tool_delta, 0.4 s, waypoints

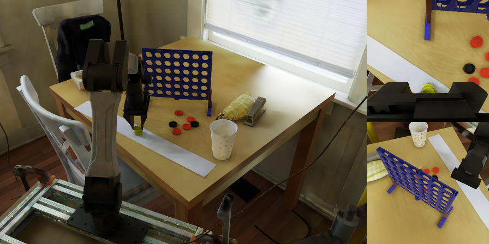R -163 693 930, 2 97 25, 100 0 -6, 29. Camera 726, 0 59 81, 100 0 0

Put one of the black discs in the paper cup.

R502500496500500501515
